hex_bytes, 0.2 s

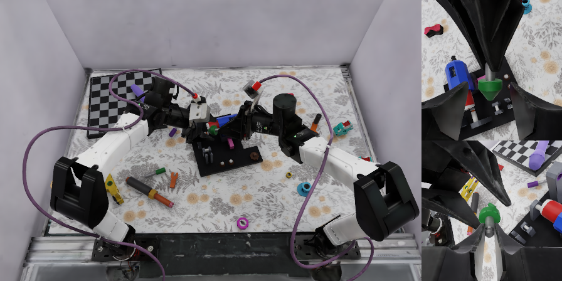R 22 729 480, -93 17 32, 37 49 79, 12. L -12 738 484, 93 38 0, -9 23 -97, 57. Camera 963, -2 86 51, 100 2 0

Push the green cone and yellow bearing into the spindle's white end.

800800800800800800FFF800800800800800800661
